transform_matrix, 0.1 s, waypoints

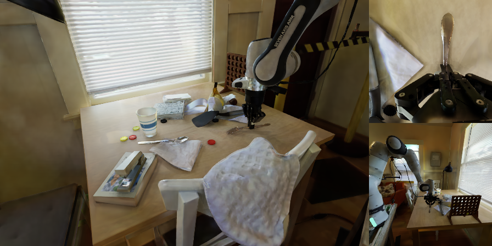R 503 19 13, -1 1 -100, -89 46 1, 7. Camera 167 734 441, 64 -61 -47, -71 -70 -6
matrix: -0.462 -0.887 -0.007 0.503 -0.887 0.462 0.005 0.019 -0.002 0.008 -1.000 0.013; gripper: 0.007

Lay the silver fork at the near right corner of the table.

matrix: -0.451 -0.892 -0.004 0.501 -0.892 0.451 0.003 0.020 -0.001 0.005 -1.000 0.023; gripper: 0.000
